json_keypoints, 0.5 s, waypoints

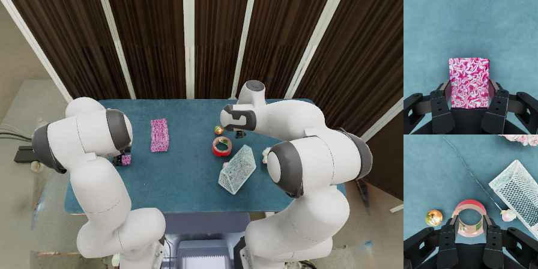R 507 -147 173, 5 5 -100, -99 -13 -5, 36. L 408 422 34, -3 0 -100, -100 -10 3, 53. Camera -152 26 1131, 55 0 -83, 3 -100 3
{"right": {"points": [501.6, -153.4, 292.7, 535.2, -143.7, 174.5, 479.6, -150.9, 171.5]}, "left": {"points": [412.1, 422.0, 153.8, 372.0, 418.6, 35.0, 444.9, 425.6, 32.7]}}

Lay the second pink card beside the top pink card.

{"right": {"points": [552.7, -83.3, 252.4, 581.0, -76.5, 132.6, 525.6, -87.9, 132.2]}, "left": {"points": [383.1, 463.7, 146.3, 346.4, 460.5, 26.3, 419.6, 465.3, 26.2]}}
